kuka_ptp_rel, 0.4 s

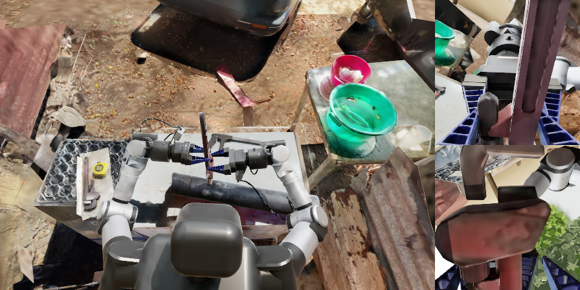R joints -45 -44 22 -83 -131 71 41, 392 -4 312, -10 98 -17, -89 -1 46, 80. L joints -43 34 -8 -81 121 75 129, 415 1 335, -1 -100 0, -85 1 53, 56. Camera 23 -49 1208, 45 1 -89, 3 -100 0

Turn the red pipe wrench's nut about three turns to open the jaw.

R: PTP_REL {A1 -1.03, A2 0.81, A3 0.16, A4 3.56, A5 0.08, A6 2.04, A7 -2.12}
R: GRIP(78.1)
L: PTP_REL {A1 -0.03, A2 -0.04, A3 -0.03, A4 -0.10, A5 -0.07, A6 -0.12, A7 -0.12}
L: GRIP(39.7)
